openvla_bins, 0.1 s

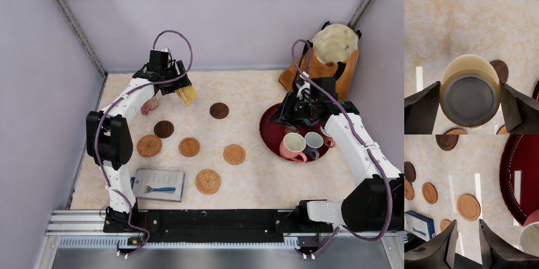R 262 -56 786, -40 -11 91, 85 34 42, 29. L -87 -205 915, 32 -28 91, 89 -25 -39, 76. Camera 855, -4 -49 -87

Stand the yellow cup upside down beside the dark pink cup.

133 132 128 127 141 122 88 122 126 135 127 118 134 105
